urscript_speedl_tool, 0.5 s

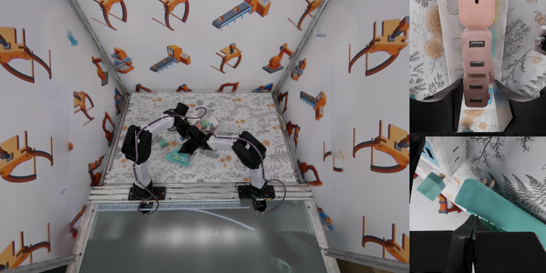R -139 891 394, -64 76 14, 53 56 -64, 0. L -112 895 512, 36 91 21, 54 -3 -84, 44. Camera 943, 1 87 48, 100 -1 0

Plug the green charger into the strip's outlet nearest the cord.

speedl(in_tool([-0.001, -0.001, 0.001, 0.00, 0.00, 0.00]), a=5) # right
rq_move(255) # right
speedl(in_tool([0.044, -0.005, -0.092, 0.01, 0.01, 0.03]), a=5) # left
rq_move(137) # left
